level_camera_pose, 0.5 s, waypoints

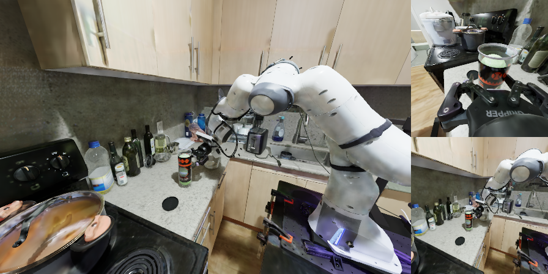R -94 382 638, -70 34 -63, -67 0 74, 87. Camera 523, 1 33 94, 100 -2 0
R477596409430534437433500574087

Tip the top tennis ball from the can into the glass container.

R473599408428534439435500576087
